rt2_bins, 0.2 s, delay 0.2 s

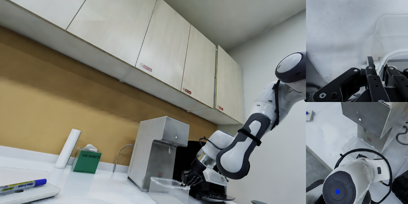R 628 -89 64, 58 7 -81, 0 100 8, 14. Camera 91 464 194, 83 -42 36, -51 -83 22

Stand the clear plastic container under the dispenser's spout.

0 127 128 126 130 129 127 139
